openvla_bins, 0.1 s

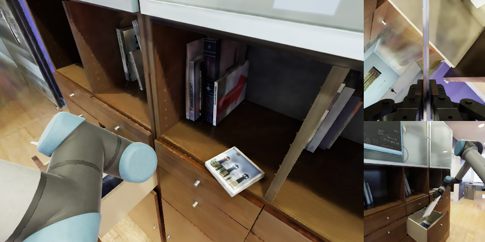R -274 92 586, -68 4 74, -15 97 -20, 6. Camera 430, 0 -77 -64

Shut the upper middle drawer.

129 131 132 128 128 128 1
